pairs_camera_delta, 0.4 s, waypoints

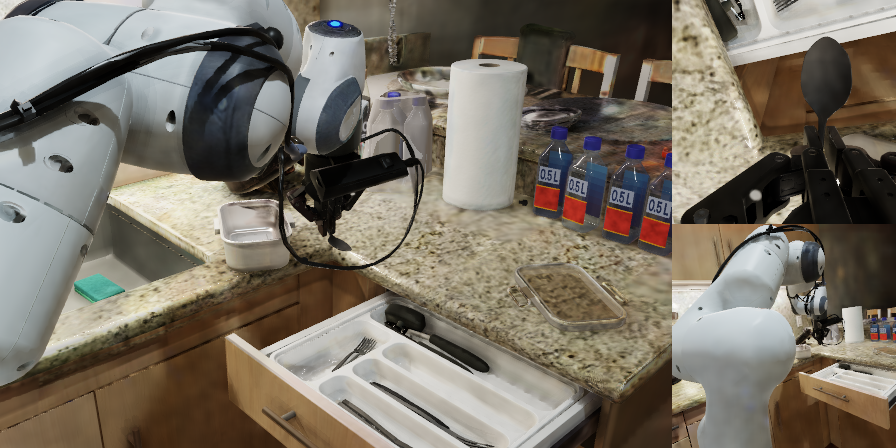R -16 3 1122, -4 73 68, -90 28 -35, 7. Camera 553, 0 -92 -40

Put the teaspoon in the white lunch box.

position x=-107 y=-48 z=+90 rotation rx=+7.7 ry=+11.2 rz=+5.8 grip=-7
